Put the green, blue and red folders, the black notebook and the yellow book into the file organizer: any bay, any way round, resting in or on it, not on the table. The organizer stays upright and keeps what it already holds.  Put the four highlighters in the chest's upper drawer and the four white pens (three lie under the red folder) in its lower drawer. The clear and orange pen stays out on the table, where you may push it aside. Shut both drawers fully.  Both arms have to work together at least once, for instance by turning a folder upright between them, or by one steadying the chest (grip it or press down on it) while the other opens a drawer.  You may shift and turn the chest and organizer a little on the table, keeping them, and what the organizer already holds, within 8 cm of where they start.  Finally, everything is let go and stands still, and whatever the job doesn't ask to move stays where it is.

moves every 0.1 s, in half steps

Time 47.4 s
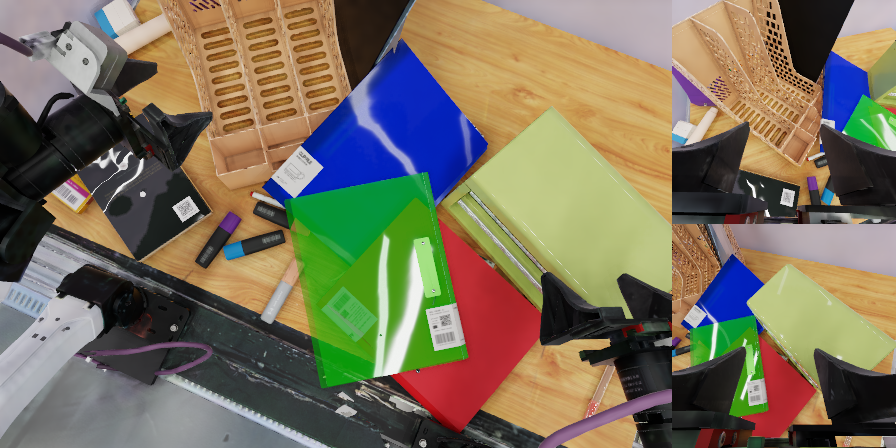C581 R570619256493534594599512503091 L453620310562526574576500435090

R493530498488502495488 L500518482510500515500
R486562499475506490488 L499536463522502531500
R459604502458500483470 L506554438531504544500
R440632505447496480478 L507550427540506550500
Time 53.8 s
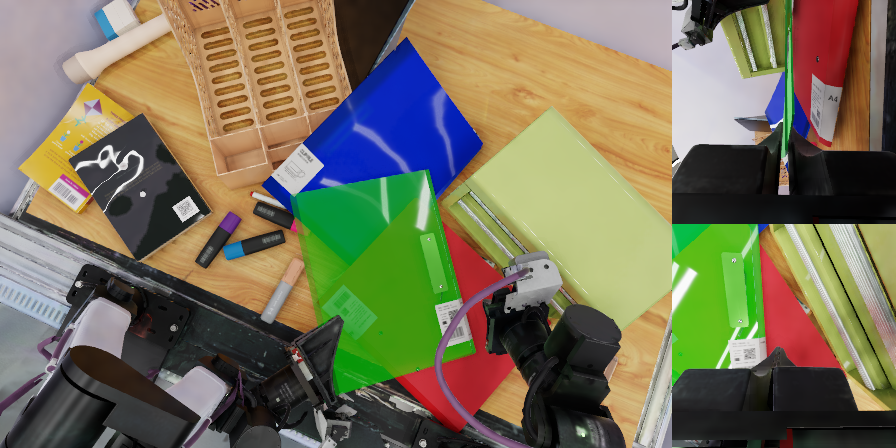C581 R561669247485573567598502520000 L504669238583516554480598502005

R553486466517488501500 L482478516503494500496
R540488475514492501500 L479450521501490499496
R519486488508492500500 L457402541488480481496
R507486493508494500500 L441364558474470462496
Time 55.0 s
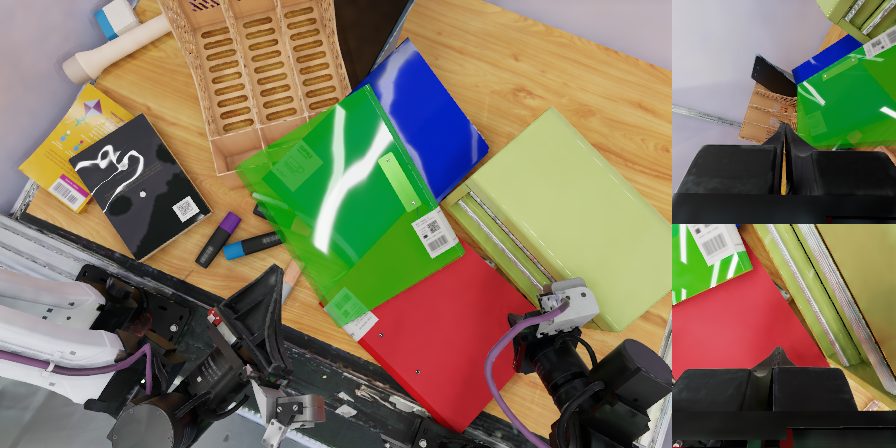C581 R568668243484569571598501521000 L485626255567499574532590472000

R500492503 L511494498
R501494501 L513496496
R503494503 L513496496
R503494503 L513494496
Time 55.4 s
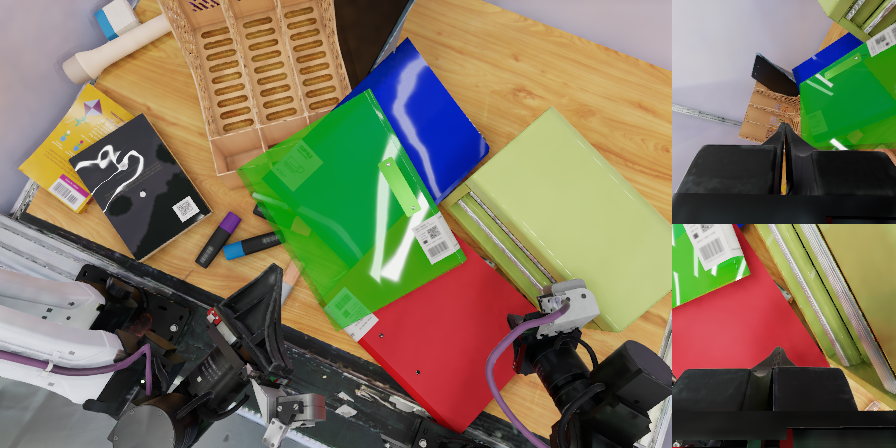C581 R568668243483568571598502522000 L485626255567499575532590472000

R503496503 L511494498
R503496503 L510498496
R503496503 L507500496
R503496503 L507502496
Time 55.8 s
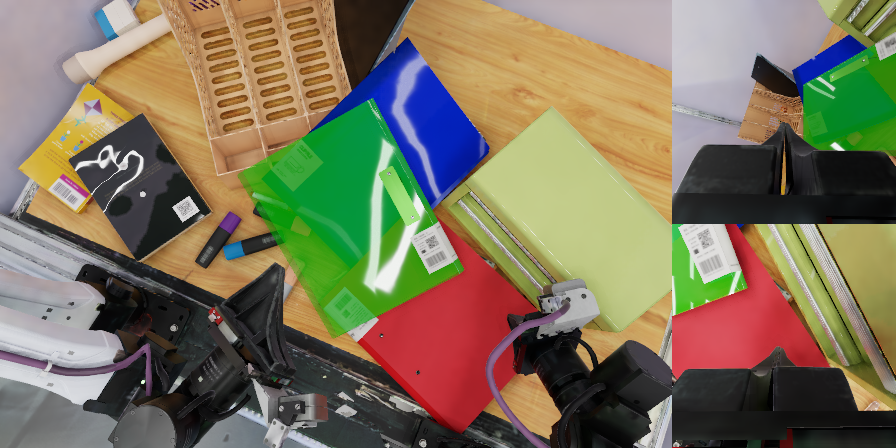C581 R568668243483568571598502522000 L486625255567499574533590471000

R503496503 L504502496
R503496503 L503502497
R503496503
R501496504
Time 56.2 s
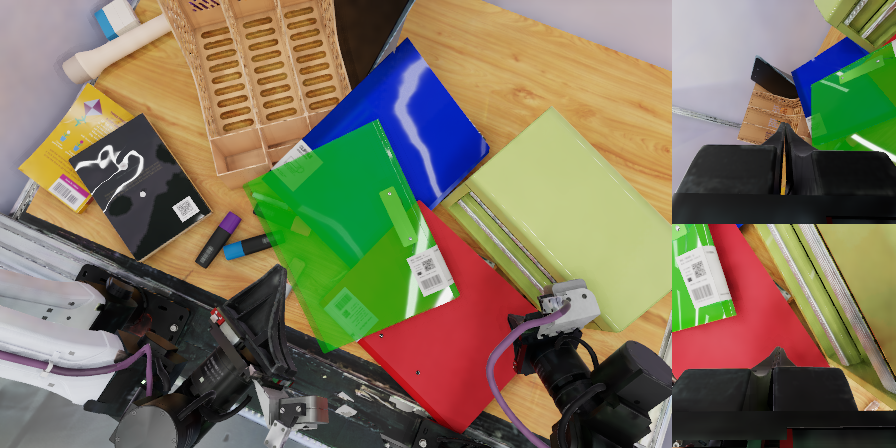C581 R568668243483568571598502521000 L486625255568499574532590471000

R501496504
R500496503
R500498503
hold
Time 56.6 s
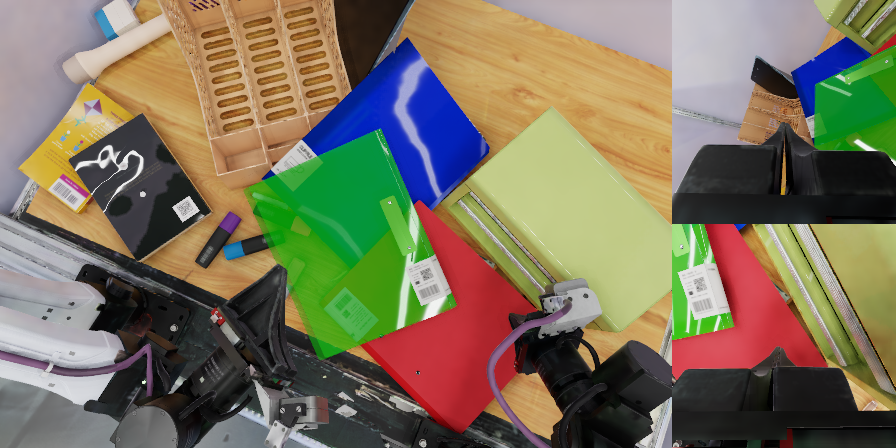C581 R568667243483568572598501521000 L487625255568499573532590471000

hold
R494482502494510500500 L492542491501504516514
R488462505490518501500 L484584482501506531510
R457452539486520496500 L475628466503514548527
R428456570483518493500 L464654454505518560517
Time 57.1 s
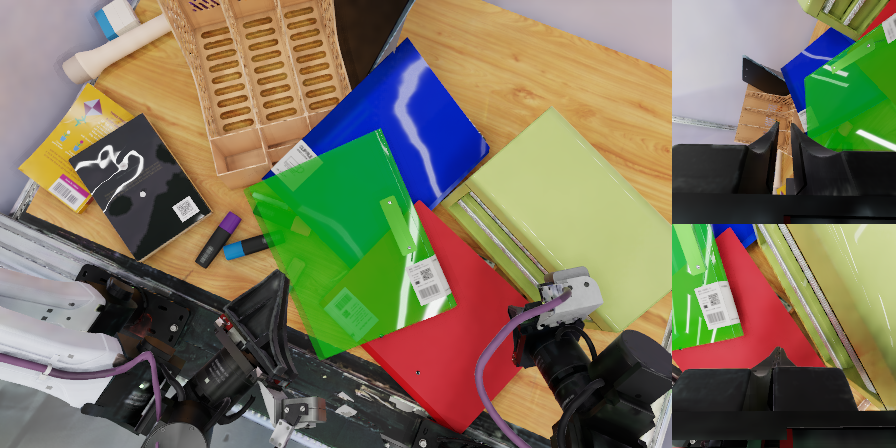C581 R563660248484569571598500522000 L486636252571508570519593470021

R396488585475510493500 L466664444505522563532
R390512590469510493500 L468664440505522565520
R394526589468510491500 L472642447504520555526
R394516592474508489500 L479618452503516546513
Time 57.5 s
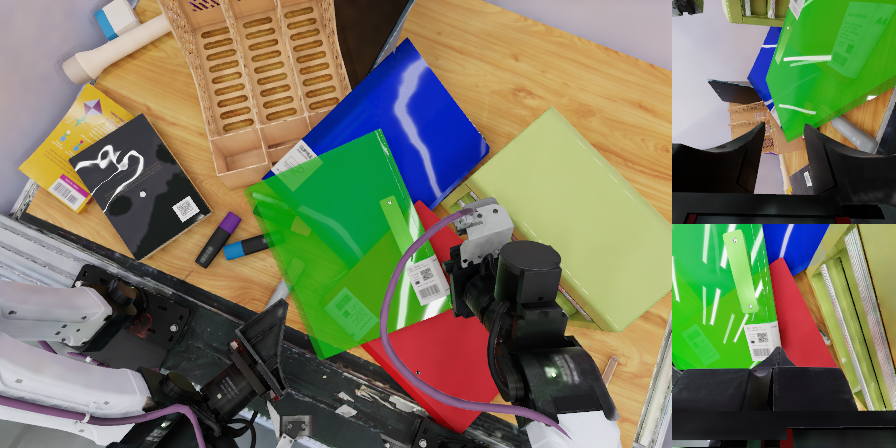C581 R541662262480581556595502530000 L483660242573530561483595474054

R405506592484506491500 L482584465502512533515
R416510583486504491500 L488560471504510523507
R452530551493506493500 L491530484504506513505
R479542527498506494500 L495508491504504504500
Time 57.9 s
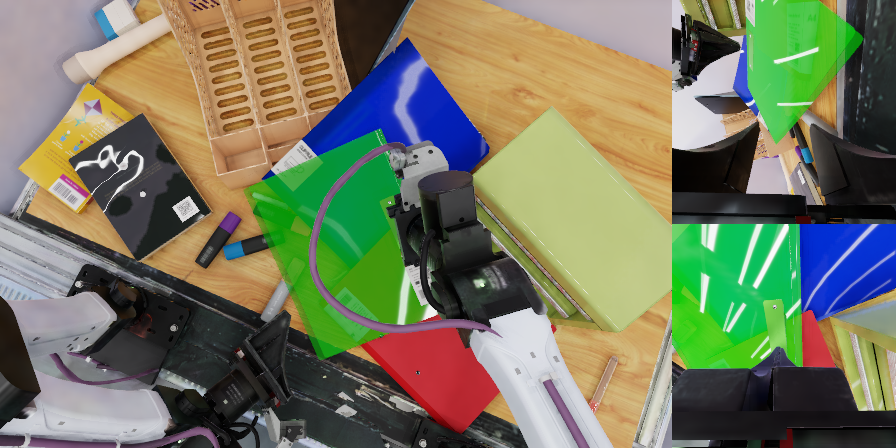C581 R526663275480584550594502533000 L482670238571539558469592476064

R500548506500508494500 L497496497
R507550505502508496500 L496492498
R510558494498508494500 L497492500
R514562482493506493500 L497492500
